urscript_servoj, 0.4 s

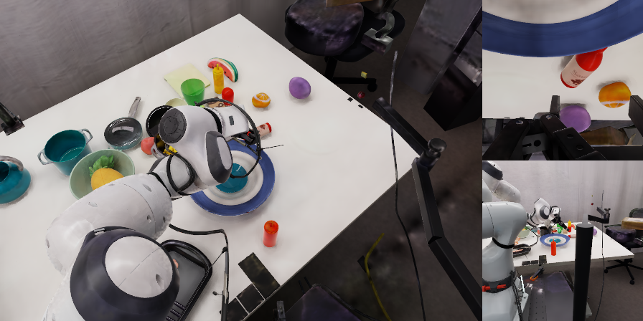R joints 31 61 -60 -111 30 168 50, 617 -380 94, 17 -68 -72, 98 20 4, 65. Camera 142 11 857, 43 -34 -83, -63 -78 -1
servoj([0.5469, 1.0696, -1.0417, -1.9417, 0.5156, 2.9297, 0.8680])
rq_move(66)

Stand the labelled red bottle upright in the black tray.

servoj([0.5354, 1.1426, -1.0586, -1.8763, 0.5051, 2.8626, 0.9120])
